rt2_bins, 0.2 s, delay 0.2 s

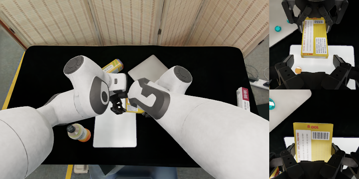R 438 -44 100, -2 34 -94, -100 -7 -1, 72. L 435 50 170, 2 -36 -93, -100 -6 0, 85. Camera 183 -19 852, 41 3 -91, 3 -100 -2

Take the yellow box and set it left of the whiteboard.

0 128 128 128 128 128 128 158 128 128 128 128 128 128 1
